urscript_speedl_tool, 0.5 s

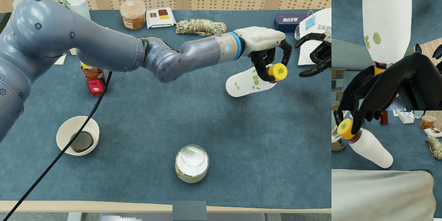R 335 561 492, -86 50 8, 9 0 100, 86, tips -17 75 137, -23 148 142, -35 75 101, -46 77 80, -64 76 77. L 244 514 416, 60 67 -43, 67 -15 72, 37, tips 3 91 124, 19 124 145, 28 73 100, 37 82 77, 52 86 66. Camera 706, -3 85 53, 100 4 0

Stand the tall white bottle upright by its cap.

speedl(in_tool([0.042, -0.001, 0.186, 0.28, 0.20, -0.14]), a=5) # right
rq_move(17) # right
set_thumb([0.000, 0.000, 0.000]) # right
set_index([0.000, 0.000, 0.000]) # right
set_middle([0.000, 0.000, 0.000]) # right
set_ring([0.000, 0.000, 0.000]) # right
set_little([0.000, 0.000, 0.000]) # right
speedl(in_tool([0.070, 0.043, -0.115, -0.52, -0.56, -0.53]), a=5) # left
rq_move(255) # left
set_thumb([0.000, 0.000, 0.000]) # left
set_index([0.000, 0.000, 0.000]) # left
set_middle([0.000, 0.000, 0.000]) # left
set_ring([0.000, 0.000, 0.000]) # left
set_little([0.000, 0.000, 0.000]) # left
